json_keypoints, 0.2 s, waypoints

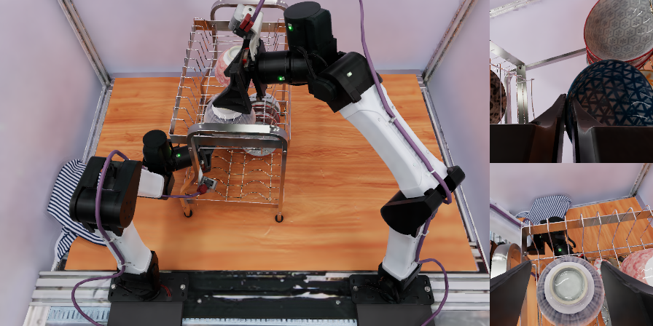R 295 94 442, 19 95 -25, 98 -20 -2, 74. L 372 125 176, 37 -93 -6, 23 15 -96, 7. Camera -189 30 962, 51 3 -86, 1 -100 -3
{"right": {"points": [272.8, -20.2, 472.2, 249.3, 103.1, 442.7, 341.6, 84.3, 441.0]}, "left": {"points": [326.7, 235.7, 182.6, 374.7, 126.7, 162.8, 368.5, 122.6, 188.3]}}

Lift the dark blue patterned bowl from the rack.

{"right": {"points": [272.6, -21.3, 474.5, 249.2, 102.2, 445.4, 342.3, 83.1, 444.7]}, "left": {"points": [327.0, 236.6, 180.5, 374.8, 127.5, 162.9, 370.3, 124.3, 182.2]}}
